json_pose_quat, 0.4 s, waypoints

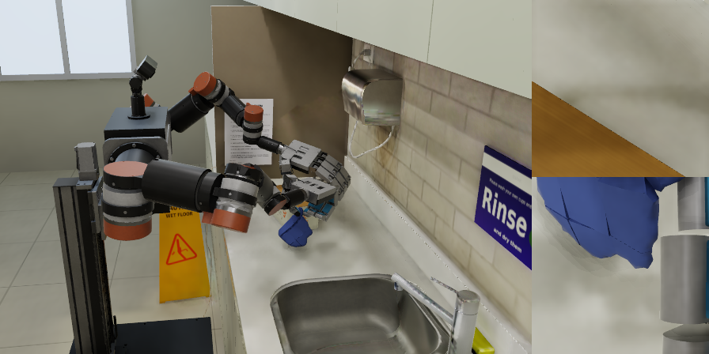R 513 -179 116, -16 13 -98, -96 -24 13, 0, tips -100 -77 127, -86 -91 120, -50 -87 90, -26 -103 88. L 578 34 117, 18 35 -92, 97 -21 11, 144, tips -104 36 147, -158 206 126, -126 220 127, -95 235 127. Camera 173 -1768 840, 13 93 -34, 99 -14 0
{"right": {"position": [0.513, -0.179, 0.116], "rotation": [0.001, 0.779, -0.618, -0.105], "gripper": 0.000, "thumb": [-0.100, -0.077, 0.127], "index": [-0.086, -0.091, 0.120], "middle": [-0.050, -0.087, 0.090], "ring": [-0.026, -0.103, 0.088]}, "left": {"position": [0.578, 0.034, 0.117], "rotation": [0.078, -0.756, -0.623, -0.186], "gripper": 0.144, "thumb": [-0.104, 0.036, 0.147], "index": [-0.158, 0.206, 0.126], "middle": [-0.126, 0.220, 0.127], "ring": [-0.095, 0.235, 0.127]}}

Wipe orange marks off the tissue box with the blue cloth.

{"right": {"position": [0.514, -0.178, 0.104], "rotation": [-0.003, 0.777, -0.620, -0.106], "thumb": [-0.100, -0.076, 0.127], "middle": [-0.050, -0.086, 0.089], "ring": [-0.026, -0.103, 0.087]}, "left": {"position": [0.577, 0.033, 0.117], "rotation": [0.077, -0.756, -0.623, -0.187], "thumb": [-0.104, 0.037, 0.147], "index": [-0.158, 0.207, 0.126], "ring": [-0.095, 0.236, 0.126]}}
